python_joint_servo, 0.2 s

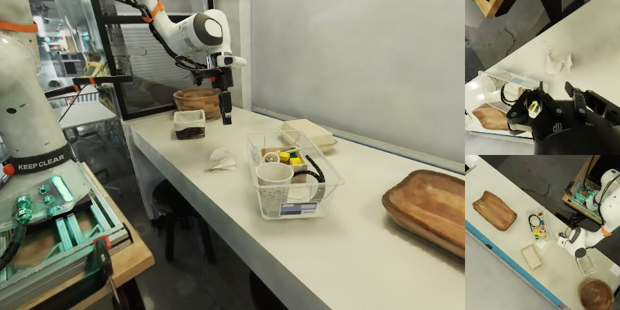R joints -13 13 7 -128 -26 131 44, 497 -104 151, -15 -29 -95, 49 81 -32, 60. Camera 19 -696 406, 57 69 -45, 75 -66 -6
arm.servo_j([-0.218, 0.231, 0.125, -2.234, -0.456, 2.282, 0.776])
arm.gripper.move(0.060)

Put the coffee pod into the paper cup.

arm.servo_j([-0.317, 0.150, 0.122, -2.265, -0.352, 2.315, 0.478])
